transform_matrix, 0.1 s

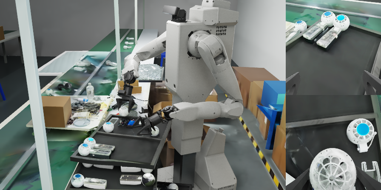R 455 11 192, 34 44 -83, 78 -63 -2, 62. L 455 241 163, 93 -2 -36, -3 -100 -1, 89. Camera 936 1632 907, -33 -88 -34, -94 35 0
right matrix: 0.530 0.776 0.342 0.455 0.637 -0.630 0.444 0.011 0.560 -0.017 -0.828 0.192; gripper: 0.062
left matrix: 0.360 -0.028 0.933 0.455 -0.023 -1.000 -0.021 0.241 0.933 -0.014 -0.360 0.163; gripper: 0.089

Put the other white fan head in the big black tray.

right matrix: 0.464 0.826 0.321 0.485 0.675 -0.564 0.476 0.042 0.574 -0.004 -0.819 0.194; gripper: 0.048
